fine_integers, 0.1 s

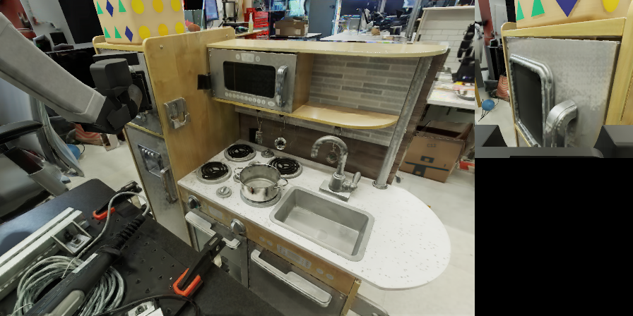R 512 320 367, 59 81 0, 81 -59 0, 35. Camera 194 -328 580, 63 55 -54, 64 -77 -4
51157,32049,36709,-16571,-8444,-16579,3499

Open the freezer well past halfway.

50952,32117,36678,-16577,-8471,-16622,3621
